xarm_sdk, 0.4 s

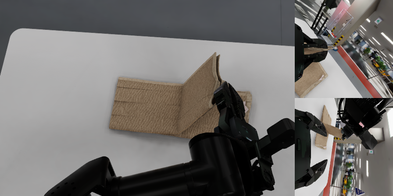R 424 -202 167, 97 22 -5, 22 -97 7, 95. L 575 -75 215, 94 14 -32, -9 -78 -62, 9. Camera 216 66 993, 37 5 -93, 12 -99 0
right.set_servo_cartesian([424.2, -202.2, 166.9, 124.7, -85.0, 68.1])
right.set_gripper_position(850)
left.set_servo_cartesian([575.1, -75.1, 214.7, -116.9, -45.8, -61.6])
left.set_gripper_position(84)

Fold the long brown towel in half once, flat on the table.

right.set_servo_cartesian([424.4, -202.2, 167.0, 124.8, -84.9, 68.0])
left.set_servo_cartesian([575.7, -75.2, 216.4, -116.9, -46.0, -61.5])
left.set_gripper_position(439)
